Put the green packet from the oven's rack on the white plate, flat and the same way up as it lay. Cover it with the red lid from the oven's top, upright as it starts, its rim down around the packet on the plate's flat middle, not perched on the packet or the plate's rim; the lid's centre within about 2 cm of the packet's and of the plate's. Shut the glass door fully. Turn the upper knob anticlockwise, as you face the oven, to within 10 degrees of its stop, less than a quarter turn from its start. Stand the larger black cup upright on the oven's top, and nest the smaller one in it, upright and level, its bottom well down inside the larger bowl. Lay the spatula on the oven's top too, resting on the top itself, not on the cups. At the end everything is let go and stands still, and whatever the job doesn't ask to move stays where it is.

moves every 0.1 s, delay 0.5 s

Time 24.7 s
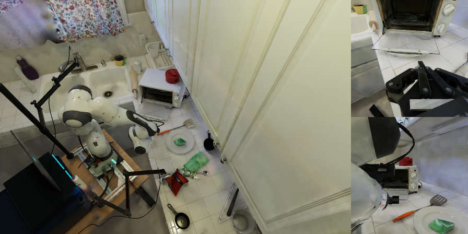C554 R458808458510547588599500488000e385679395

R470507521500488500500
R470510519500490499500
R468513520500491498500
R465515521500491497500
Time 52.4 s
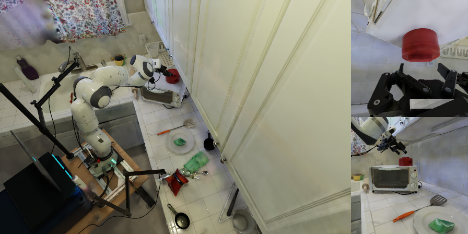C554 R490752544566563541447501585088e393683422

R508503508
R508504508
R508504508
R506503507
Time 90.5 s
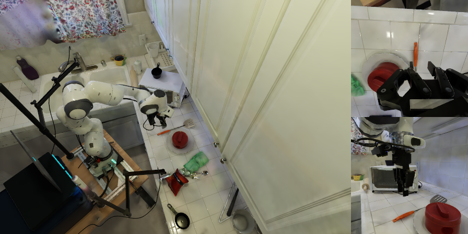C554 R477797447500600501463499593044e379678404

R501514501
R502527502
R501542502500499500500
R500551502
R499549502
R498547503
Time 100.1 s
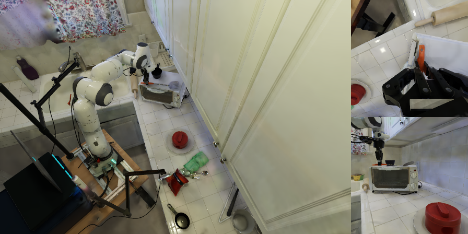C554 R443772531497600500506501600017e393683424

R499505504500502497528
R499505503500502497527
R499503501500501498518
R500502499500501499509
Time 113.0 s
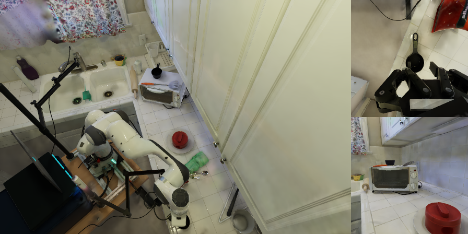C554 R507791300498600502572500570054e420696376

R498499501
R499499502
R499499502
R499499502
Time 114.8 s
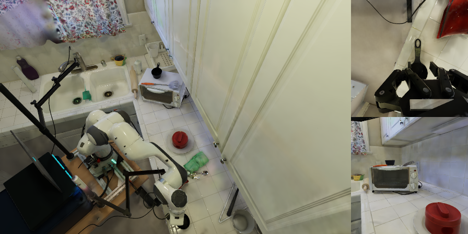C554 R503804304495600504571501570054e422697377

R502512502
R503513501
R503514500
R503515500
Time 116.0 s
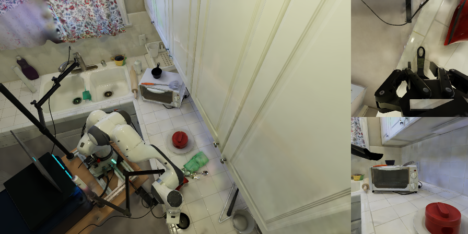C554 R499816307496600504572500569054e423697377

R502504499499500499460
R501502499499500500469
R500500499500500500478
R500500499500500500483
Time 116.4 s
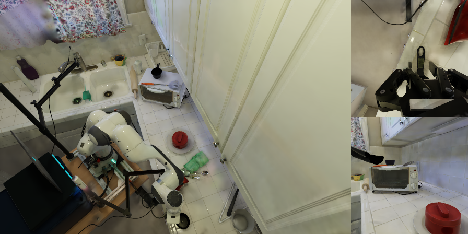C554 R500816306497600504572500569045e423697377

R499500499500500500483
R499500499500500500483
hold
hold
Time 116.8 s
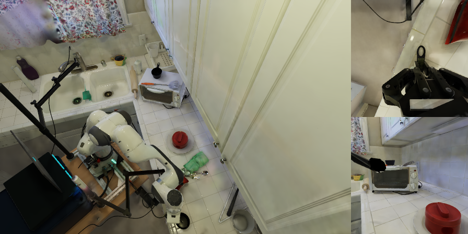C554 R501818306497600502572500570018e423698377

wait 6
R500486500
R500473500
R514461508
R528452517
R538458525
R543469530
R543481531500502503490
R532490522500502504490
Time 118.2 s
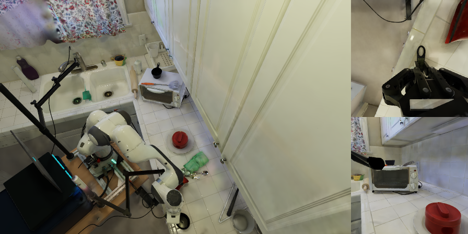C554 R501816306498600502572500570018e423697377

R532494520499502504490
R533496521499502504490
R537495525499502504490
R532495522499502504490
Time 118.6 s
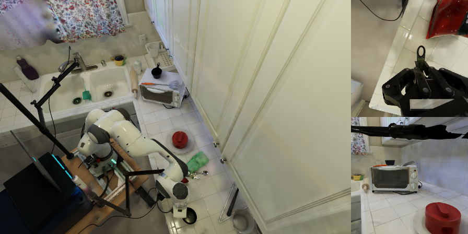C554 R511805313501600503570497571018e422696379

R531495525499501504490
R531496528499501503490
R533496532499502503490
R527496527499502503490
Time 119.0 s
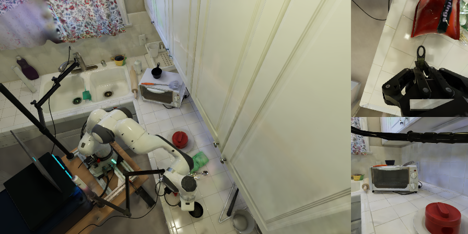C554 R520804320501600503570497571018e425698381

R524496531499502504490
R521496535499501504490
R521496540499501504490
R517495534498501503490
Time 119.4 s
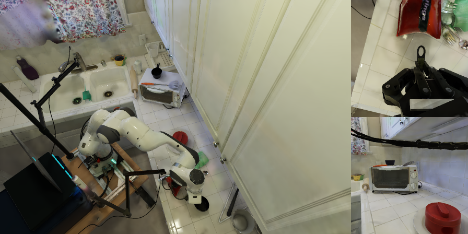C554 R529803328500600503570497571018e429701383

R510495536498501503490
R504495539498501503490
R500495544498501503490
R497494538498501503490
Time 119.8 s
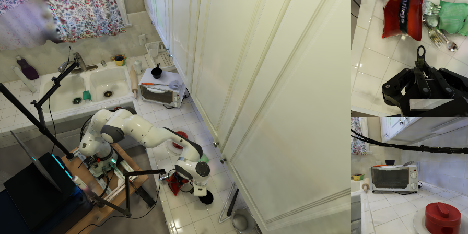C554 R536803338500600504570497572018e432702386

R490493541
R485491542499501502490
R481490547499500501490
R483490539
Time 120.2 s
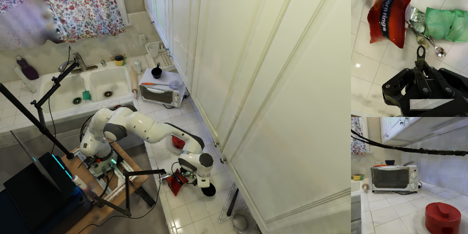C554 R540803349499600504569498572018e432703389

R480490540
R478491541498500500490
R475491544
R478492537
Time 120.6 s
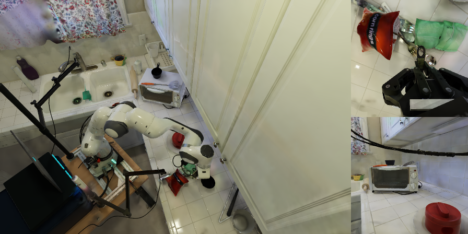C554 R540804360497600503568499573018e431701393

R477491538499500500490
R475490539499499500490
R473490542
R477490535
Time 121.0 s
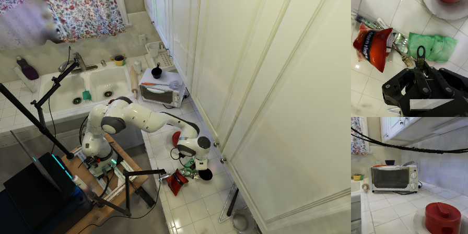C554 R536802372497600503566499575018e427697397

R476490537498499499490
R474489537
R472489541498498499490
R476490534
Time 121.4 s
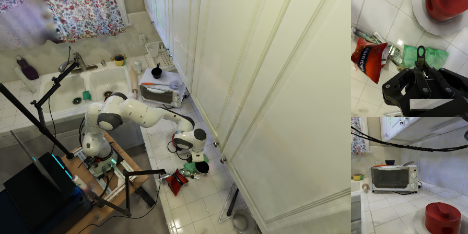C554 R531802383497600504565499576018e422693400

R475488535499499499490
R474488536499499500490
R472487539499498500490
R476489532
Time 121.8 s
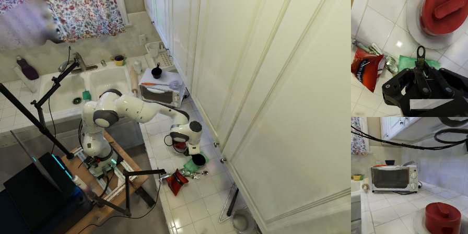C554 R526800394497600503562500578018e416689402

R476488534498498499490
R475487534498498499490
R473486539499497499490
R477487532
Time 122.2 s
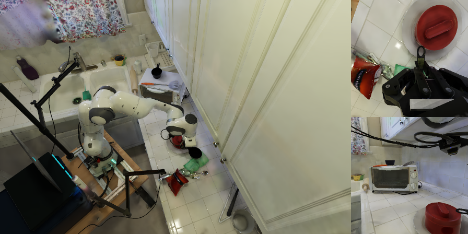C554 R520798405497600503559499580018e411686403

R476486532499498499490
R476485533498497500490
R474484537498496500490
R477486531498497500490
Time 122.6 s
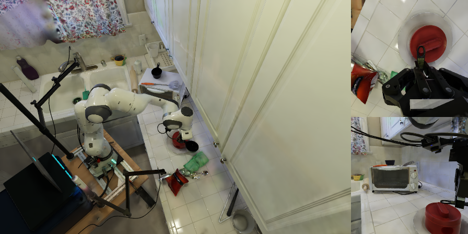C554 R514796416496600503556500583018e405684404

R474485531499497501490
R472484531499496501490
R469483534498495501490
R473484529498497501490
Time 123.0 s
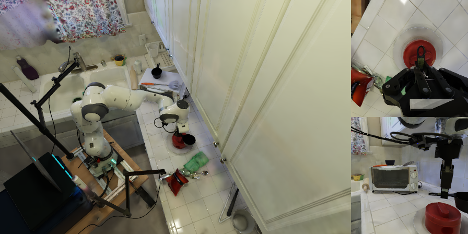C554 R509793426497600503551499586018e400682405

R471483530498496502490
R470482530498495502490
R469481533498494502490
R473484526498496501490
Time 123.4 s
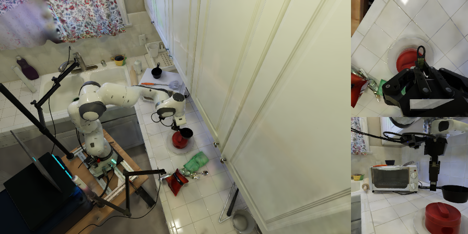C554 R504790437498600503546498589018e396681406

R472483527498495501490
R471482527498494501490
R468480531498493502490
R472482525498495502490
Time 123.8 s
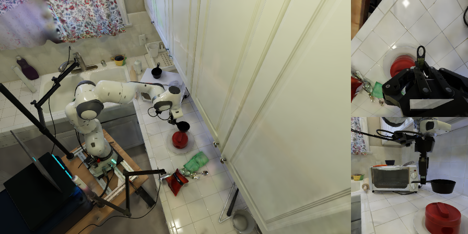C554 R498786447498600503539498592018e392680406

R472481526498494502490
R472480527498493501490
R470478532498492501490
R475480526498493501490
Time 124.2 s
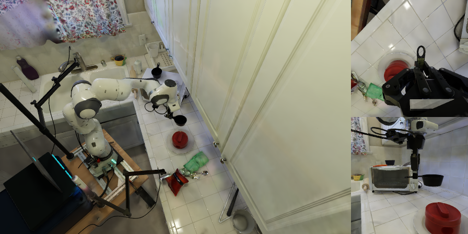C554 R492782457498600503532498595018e389679406

R475478527498492502490
R475477528498491502490
R474475532498490502490
R478478527499491502490
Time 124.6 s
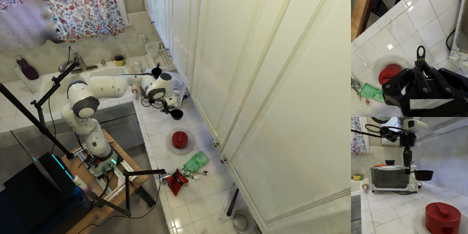C554 R485778466498600502524498597018e385679406

R477477527499489502490
R477476528499488502490
R474473532499486502490
R478476528499489502490
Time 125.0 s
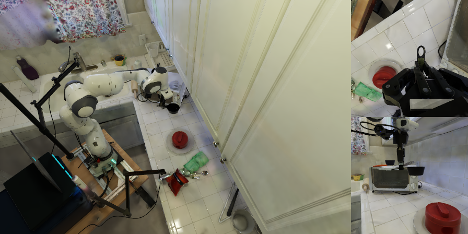C554 R478774475498600502515499599018e383678406

R477476529499488502490
R477476531499486502490
R476474534498484503490
R480478529498487503490
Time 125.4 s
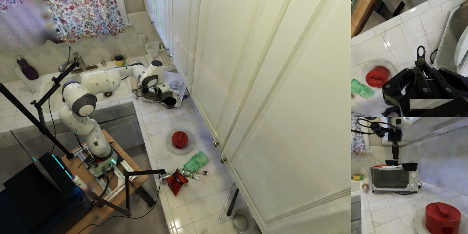C554 R471769484499600501504499600018e381678407

R483479532498486503490
R485480535498485503490
R484479540498483503490
R488483532498487503490
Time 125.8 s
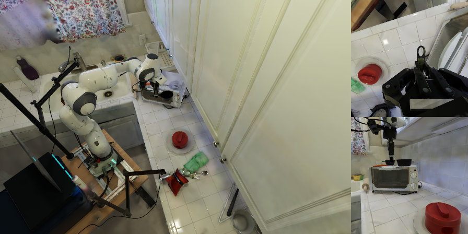C554 R465764492499600501491499600018e381678408

R489483534498486502490
R490483536497484502490
R490482539497482502490
R490482544497480502490
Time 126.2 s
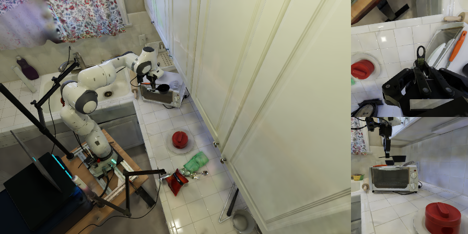C554 R459758502499600501477499597018e381679410

R491483546497479502490
R493486542497481501490
R494488543497480501490
R493488545497478501490
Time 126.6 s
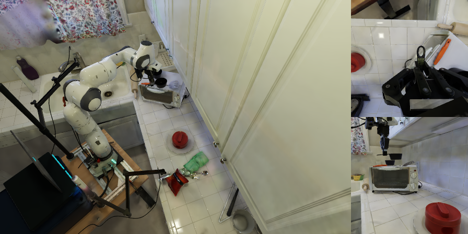C554 R455754512498600501463498593018e384680414

R495490538497482501490
R494492541497480501490
R493493543497478501490
R495494534497482501490
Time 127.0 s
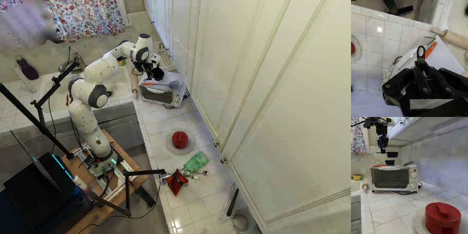C554 R451750524498600501446499584018e389682420

R494496534497482501490
R494498531497482501490
R494498530497482500490
R496497522497487500490
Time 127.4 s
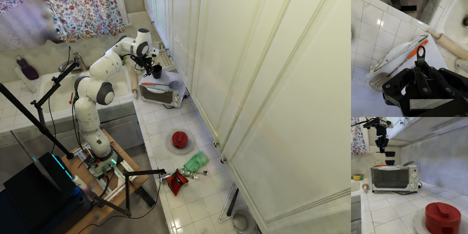C554 R448749535499600500430499571018e394685428

R496498519497489500490
R496497516497490500490
R496497515498491500490
R496497514498491500490
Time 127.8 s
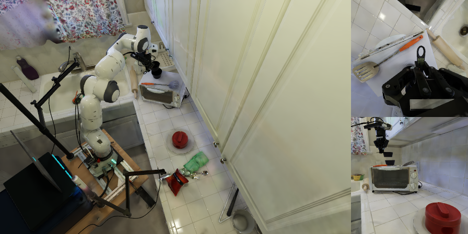C554 R446748544498600499418499557018e398689435

R496498512497492500490
R496498511497493500490
R496498511497493500490
R496498511498493500490
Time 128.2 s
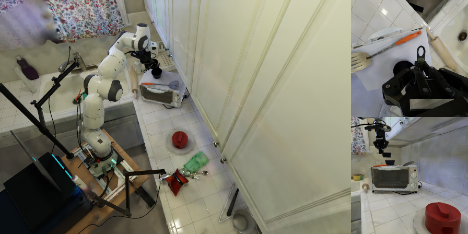C554 R445749550499600499412499548018e400693440

R497498508498495500490
R498498505498497499490
R498497503497498499490
R498497502497498499490
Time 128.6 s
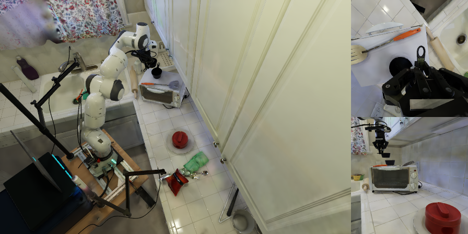C554 R444749553498600499409499541018e402695442

R498497501497499500490
R498497501
R499497501
R500498502
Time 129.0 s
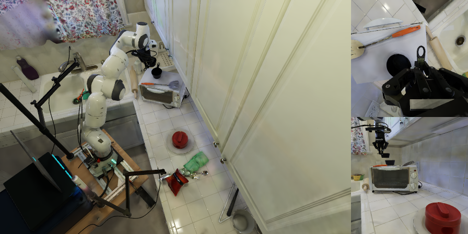C554 R443750555498600499407499537018e402697444

hold
hold
hold
hold
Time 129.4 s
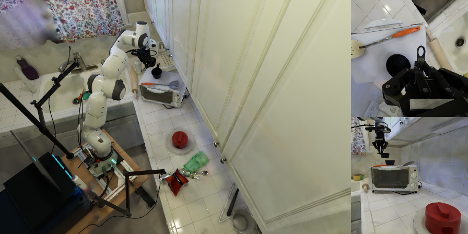C554 R443749555498600497407499536018e402698446

hold
hold
hold
hold
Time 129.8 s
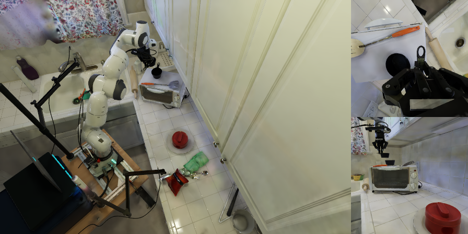C554 R443749556498600496407500536018e403699447

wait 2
R506501489
R513502480
R521504468
R526504459501500500490
R522504462
R517513466
R511520472
R505522478502500500490
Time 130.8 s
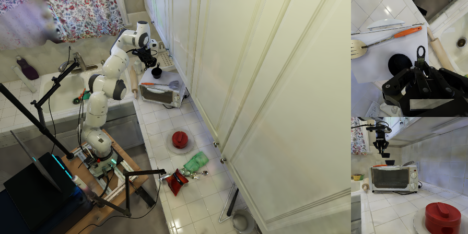C554 R445749554499600496407501537018e403698446

R500525485
R497523491
R496521494
R496518496
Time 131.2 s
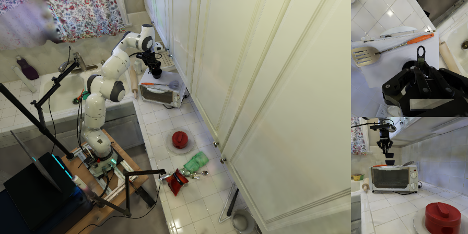C554 R454750544499600495407501537018e403694440

R497513496
R497511497503500501490
R498510497503500501490
R498510497503500501490
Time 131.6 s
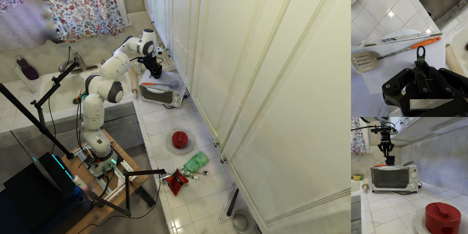C554 R455756541499600494407502538018e402692437

R498511497503500501490
R497510498503500500490
R497507498503500500490
R497504498503500500490
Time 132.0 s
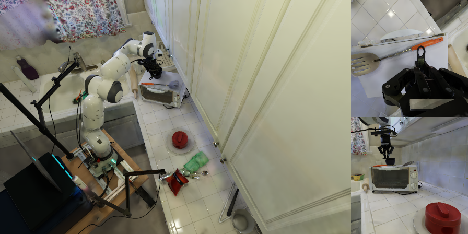C554 R455760540499600494407502538018e402692437

R497503498503500500490
R497503498
R498503498
R497502497
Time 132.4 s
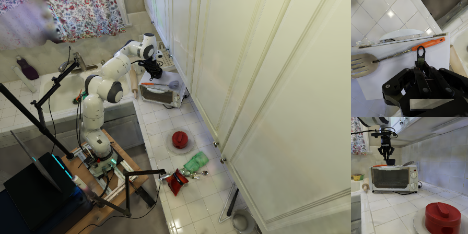C554 R455763540499600494407501538018e402692437

R498502497
R498501498
R498501499
hold
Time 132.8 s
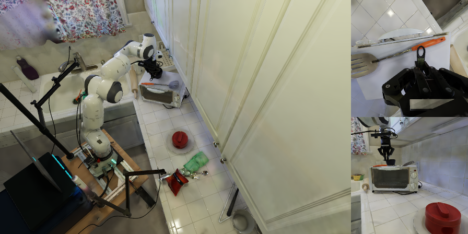C554 R455763540500600495407501538018e402691436

R499501501
R499501502
hold
hold
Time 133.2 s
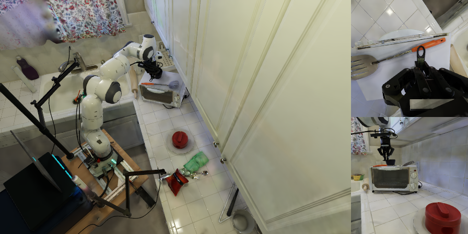C554 R455763539499600497408501538018e401690434

hold
hold
hold
hold
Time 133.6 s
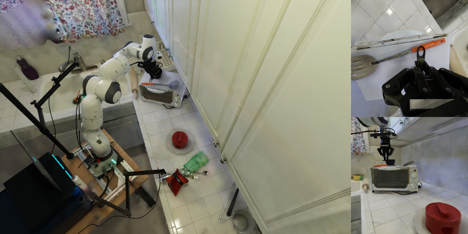C554 R454763539499600497407501538018e401690434

R501501501500500501531
R501501501500500501531
R501501501500500501530
R501500501500500500521
R501499501500500500512
R501498501
R501497501
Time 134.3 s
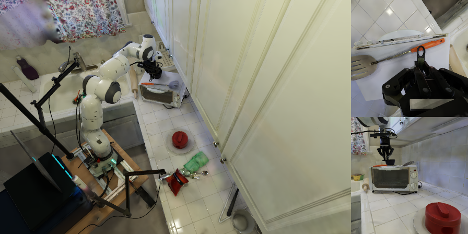C554 R454763539499600497407500538023e401690434

R501497501
R501498501
hold
hold
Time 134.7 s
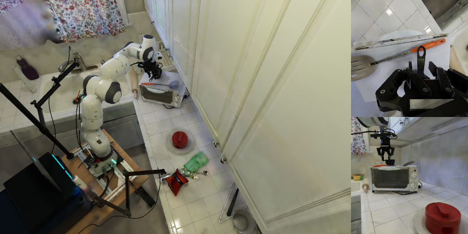C554 R454764539499600497407500538049e401690434

hold
hold
R500489500
R500477500
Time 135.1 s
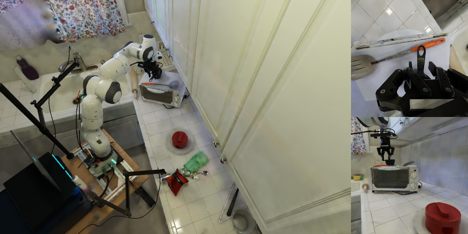C554 R454764540499600497407500538048e401690434

R500460500
R500449501
R499446501
R499448502
R499459503
R500470504
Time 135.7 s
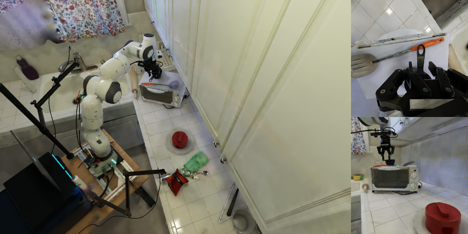C554 R455760540499600497407500538048e401690434

R500484504
R501494504
R501499503
R500501502
